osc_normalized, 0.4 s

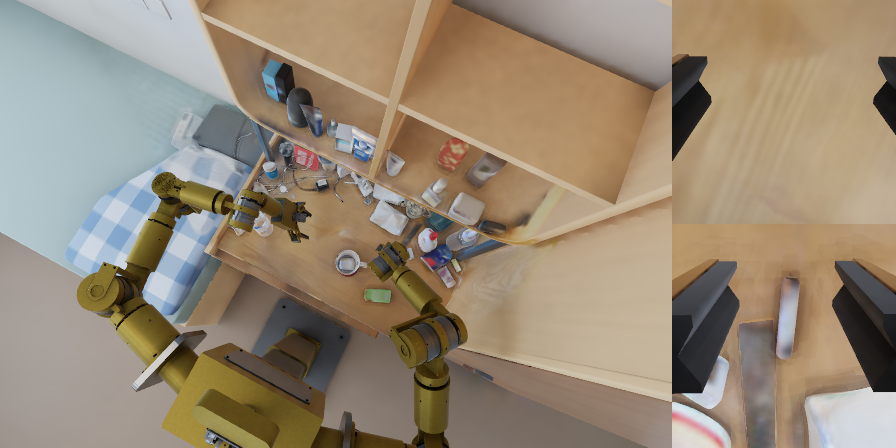R 506 -168 58, 10 -2 -99, 17 99 -1, 41. L 459 147 132, 12 -31 -94, -94 -35 0, 69. Camera 255 -60 1500, 19 9 -98, 45 -89 1

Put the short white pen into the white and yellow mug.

[0.132, 0.004, -0.117, 0.006, -0.001, -0.095, 0.09, 0.000, 0.000, 0.000, 0.000, 0.000, 0.000, -0.54]
